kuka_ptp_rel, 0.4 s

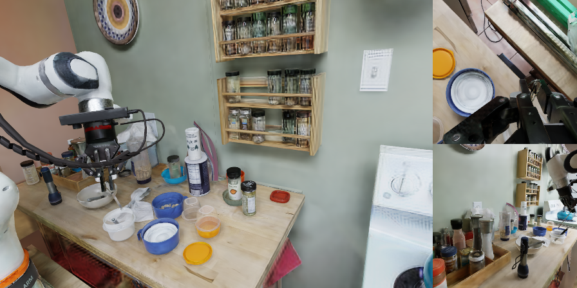R joints 8 -35 -1 -158 -18 100 -32, 247 -44 213, -32 -33 -89, -72 69 0, 13. Camera -72 -607 516, 77 53 -35, 54 -84 -8

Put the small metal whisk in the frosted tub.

PTP_REL {A1 0.09, A2 3.39, A3 0.20, A4 -1.56, A5 -0.13, A6 4.65, A7 1.68}
GRIP(0.0)
